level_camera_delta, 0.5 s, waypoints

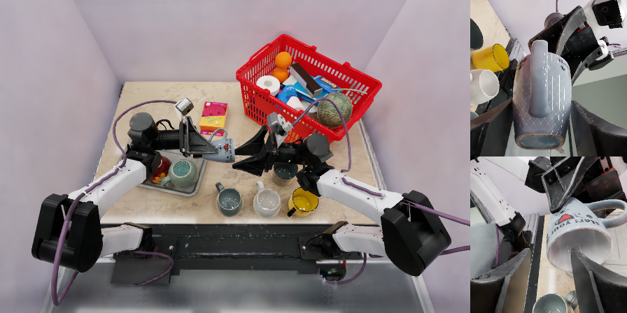R 8 564 305, -99 -15 0, -3 22 97, 46. L -56 573 334, 100 0 6, 2 -94 -35, 62. Camera 855, 0 88 48, 100 0 0

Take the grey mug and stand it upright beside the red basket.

R481500501500501500501 L500500500500500500459
